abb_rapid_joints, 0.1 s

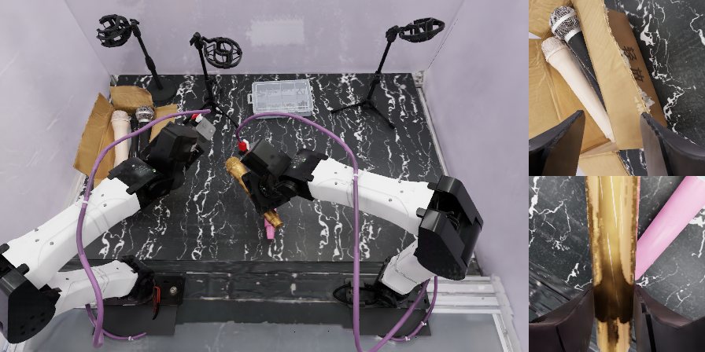R joints 57 91 70 -41 3 26, 191 2 116, 29 36 -89, 54 -83 -16, 32. L joints -35 65 50 -29 -40 25, 299 248 192, 82 23 -53, -28 -65 -71, 51. Camera -131 -17 834, 49 2 -87, 1 -100 -2
T_ROB_R: MoveAbsJ [57.0,90.7,69.9,-41.5,2.7,25.6], vmax, fine, tool0;
T_ROB_R: g_MoveTo 32.1;
T_ROB_L: MoveAbsJ [-34.5,64.8,50.3,-29.4,-40.3,24.8], vmax, fine, tool0;
T_ROB_L: g_MoveTo 51.0;

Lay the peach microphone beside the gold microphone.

T_ROB_R: MoveAbsJ [62.1,98.0,73.6,-41.9,17.4,42.0], vmax, fine, tool0;
T_ROB_R: g_MoveTo 0.0;
T_ROB_L: MoveAbsJ [-25.9,72.0,59.4,-29.3,-39.2,18.0], vmax, fine, tool0;
T_ROB_L: g_MoveTo 49.9;
